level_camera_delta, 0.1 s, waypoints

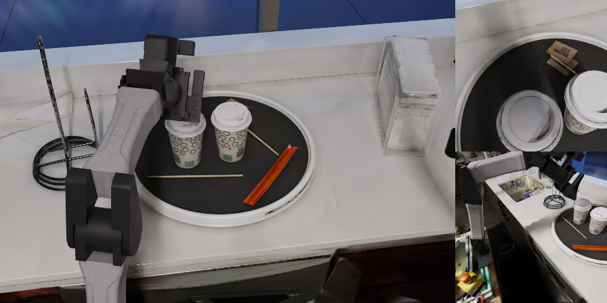R -106 753 941, 12 63 77, 99 0 -16, 74. Camera 965, 0 67 74, 100 0 0

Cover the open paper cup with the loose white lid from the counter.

R499494488500500499501
